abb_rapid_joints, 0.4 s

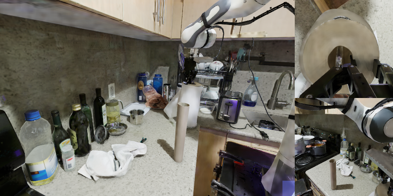R joints -6 4 -29 -118 2 123 -14, 465 -317 284, 0 0 -100, 38 93 0, 30. Camera 221 561 486, 49 -81 -32, -85 -53 2
MoveAbsJ [-5.9,3.9,-28.7,-118.4,1.9,122.6,-14.4], vmax, fine, tool0;
g_MoveTo 29.8;

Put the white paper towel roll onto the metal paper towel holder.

MoveAbsJ [-6.6,4.5,-28.3,-117.7,2.1,122.6,-14.7], vmax, fine, tool0;
g_MoveTo 0.4;
